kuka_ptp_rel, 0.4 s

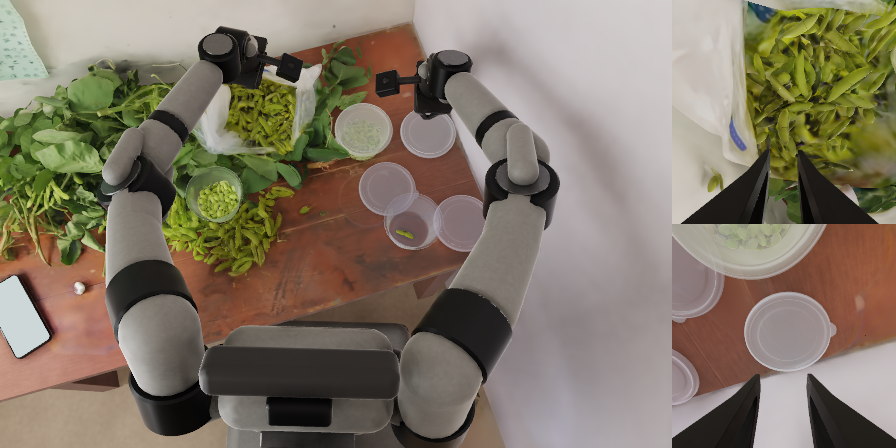R joints -70 24 -81 -54 8 19 -61, 547 -204 123, 1 -1 -100, 100 -1 1, 33. L joints -54 17 -48 -56 -31 12 -74, 597 151 122, 7 -1 -100, -98 19 -7, 20. Camera -27 -28 1186, 29 0 -96, 3 -100 1

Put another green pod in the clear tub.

R: GRIP(33.8)
L: PTP_REL {A1 1.69, A2 -3.12, A3 1.70, A4 4.47, A5 -3.22, A6 -1.24, A7 1.48}
L: GRIP(21.4)
